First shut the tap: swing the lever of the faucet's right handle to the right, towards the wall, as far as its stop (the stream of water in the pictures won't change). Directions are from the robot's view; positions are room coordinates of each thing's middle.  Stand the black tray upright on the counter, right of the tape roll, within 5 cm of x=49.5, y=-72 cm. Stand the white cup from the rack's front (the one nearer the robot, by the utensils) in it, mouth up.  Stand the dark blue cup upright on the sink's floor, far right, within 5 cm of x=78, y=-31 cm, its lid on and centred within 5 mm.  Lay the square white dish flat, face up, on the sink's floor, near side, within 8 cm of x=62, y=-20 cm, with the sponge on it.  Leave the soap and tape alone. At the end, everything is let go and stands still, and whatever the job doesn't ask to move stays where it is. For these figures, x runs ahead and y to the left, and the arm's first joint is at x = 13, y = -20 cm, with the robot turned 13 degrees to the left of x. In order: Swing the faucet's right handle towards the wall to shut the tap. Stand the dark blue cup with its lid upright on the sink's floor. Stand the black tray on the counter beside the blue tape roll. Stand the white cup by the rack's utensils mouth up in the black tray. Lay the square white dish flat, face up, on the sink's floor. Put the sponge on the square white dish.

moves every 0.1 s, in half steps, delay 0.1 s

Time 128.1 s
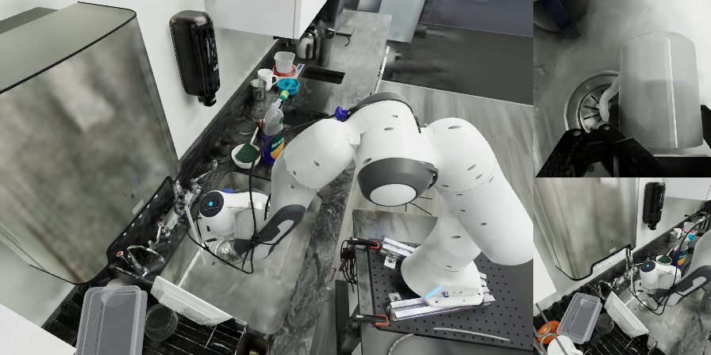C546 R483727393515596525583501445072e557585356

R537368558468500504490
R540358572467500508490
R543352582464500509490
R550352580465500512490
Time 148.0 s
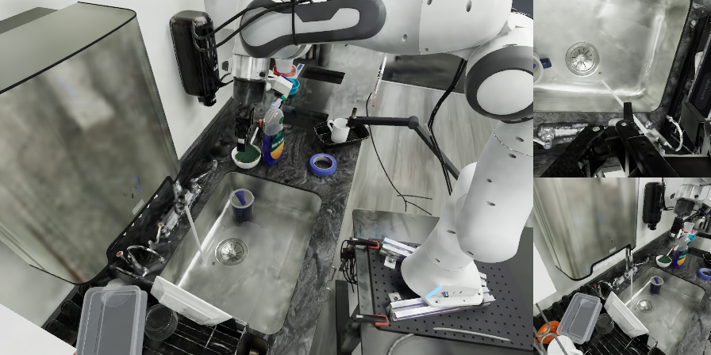C546 R484631399488592463489462408049e598556367

R438524460508506501500
R439524454510506502500
R440524450509506504500
R436526440509508504500
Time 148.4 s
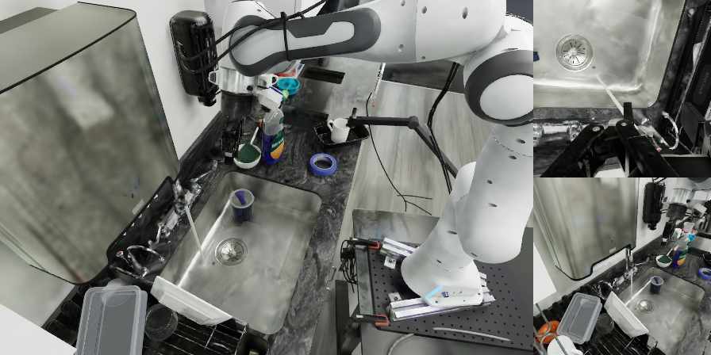C546 R477634390487593466487465407049e596556365

R446522452509506504500
R448524447509506504500
R449524443509506506500
R447526434508508507500
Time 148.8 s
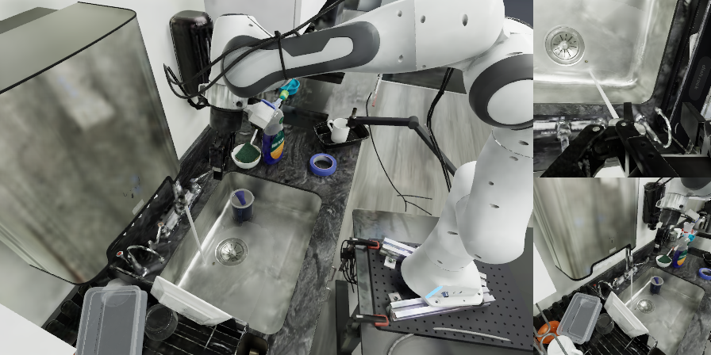C546 R471636380485594469485467407049e595557363

R455522445509506506500
R461520441508506507500
R463518436510508508500
R465520426509510510500
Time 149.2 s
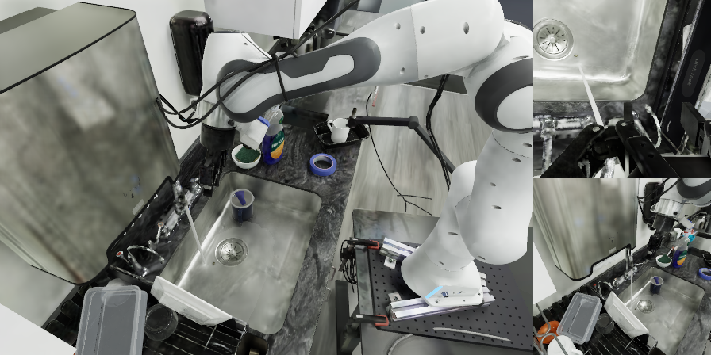C546 R466640370482594472484469406049e595556361

R473514439507508509500
R479512434507506509500
R484508431508508512500
R485510423508508512500
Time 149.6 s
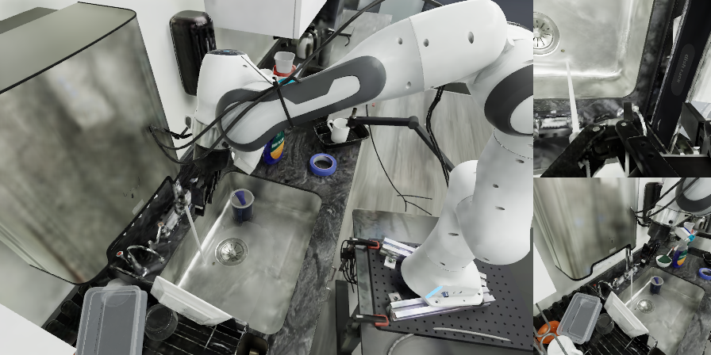C546 R463643359477594475482471406049e596556358

R489506435506508511500
R495506431506508511500
R498506430507508514500
R501508421509508516500
